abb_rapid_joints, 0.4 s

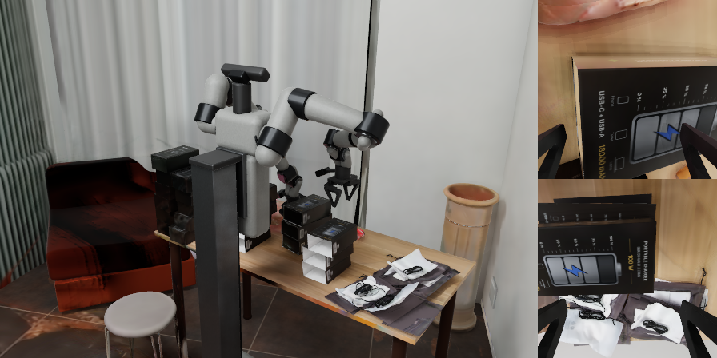R joints -53 74 -75 -141 -6 58 -57, 300 -190 277, -2 -1 -100, 100 -3 -2, 89. L joints -63 -1 -132 -49 -132 -17 1, 457 119 68, 39 1 -92, 90 -21 38, 89. Camera -1144 -1067 969, 72 61 -34, 65 -76 0
T_ROB_R: MoveAbsJ [-53.2,74.2,-74.6,-140.9,-5.8,58.4,-56.9], vmax, fine, tool0;
T_ROB_R: g_MoveTo 89.1;
T_ROB_L: MoveAbsJ [-63.0,-0.8,-131.7,-48.6,-132.1,-16.8,1.5], vmax, fine, tool0;
T_ROB_L: g_MoveTo 89.5;

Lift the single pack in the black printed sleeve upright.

T_ROB_R: MoveAbsJ [-53.3,73.8,-74.6,-141.0,-5.7,58.8,-57.0], vmax, fine, tool0;
T_ROB_L: MoveAbsJ [-60.4,-1.2,-131.6,-46.0,-132.5,-16.7,-0.8], vmax, fine, tool0;
T_ROB_L: g_MoveTo 89.3;
